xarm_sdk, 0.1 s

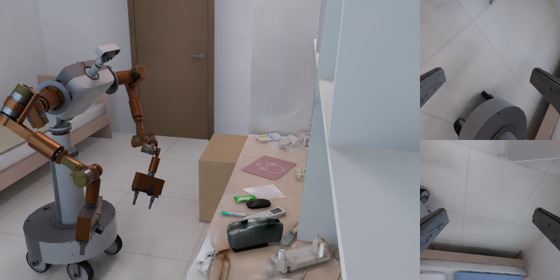R 730 -727 64, -19 -8 -98, 38 -93 0, 84. L 600 -137 -122, -7 -56 -82, -55 -67 50, 84. Base. Camera 1529 -1638 861, -33 88 -34, 94 35 0
right.set_servo_cartesian([729.7, -727.3, 63.9, 179.7, 11.9, 22.1])
right.set_gripper_position(850)
left.set_servo_cartesian([600.5, -137.1, -121.8, 148.7, -15.1, -30.4])
left.set_gripper_position(848)
base.move(0.0, 0.0, 0.0)

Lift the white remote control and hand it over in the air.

right.set_servo_cartesian([729.8, -727.4, 64.0, 179.7, 11.9, 22.1])
left.set_servo_cartesian([614.2, -170.6, -64.0, 153.9, -15.7, -38.6])
